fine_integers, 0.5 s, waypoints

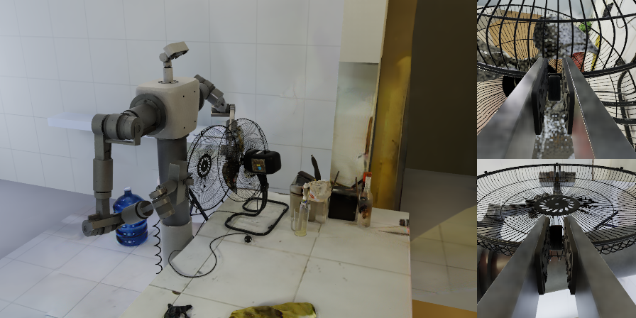R 166 -163 304, -8 98 -17, -6 -18 -98, 10. L 221 255 225, 33 -93 15, -7 -18 -98, 10. Camera 941 -1678 998, -32 88 -34, 94 34 0
16614,-16321,30443,-17447,-75,1107,963,22145,25458,22455,-4591,18989,-22533,971

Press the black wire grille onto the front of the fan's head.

18993,-8398,27020,-15850,109,-1396,0,25715,34375,26544,-1574,20329,-21134,0
